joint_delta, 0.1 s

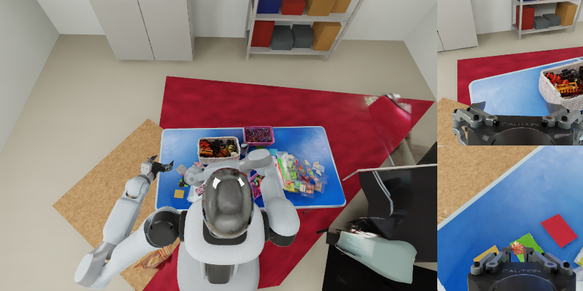R joints 4 91 -79 83 110 -30 42, 333 246 45, 16 35 -92, 78 -62 -10, 21. L joints 102 -39 -54 -126 -51 32 2, 417 316 242, 77 -24 -59, -30 -95 -1, 101. Camera -117 35 1432, 46 -2 -89, 0 -100 2

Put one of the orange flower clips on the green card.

R483502516490487488503487
